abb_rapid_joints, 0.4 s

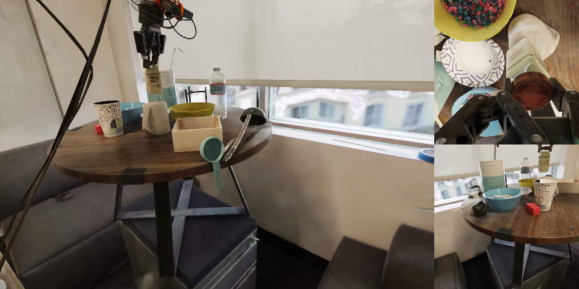R joints -5 4 3 -90 10 91 -110, 569 21 223, -5 19 -98, -95 -30 -1, 47. Camera 71 -588 231, 75 55 -36, 57 -82 -5
MoveAbsJ [-5.1,4.3,2.7,-89.9,10.1,90.8,-109.7], vmax, fine, tool0;
g_MoveTo 46.9;

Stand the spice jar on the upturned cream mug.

MoveAbsJ [-5.5,2.1,2.3,-94.7,9.8,92.0,-112.8], vmax, fine, tool0;
g_MoveTo 6.7;
